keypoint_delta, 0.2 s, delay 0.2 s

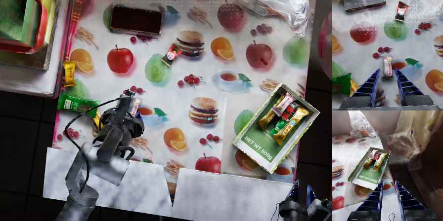R 382 940 -169, 29 59 76, 94 0 -35, 33. L -109 1042 46, 19 83 53, 94 0 -34, 44. Camera 1084, 0 100 4, 100 0 0

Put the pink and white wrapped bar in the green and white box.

R500500500496500501505500498 L502526503494501501503501498
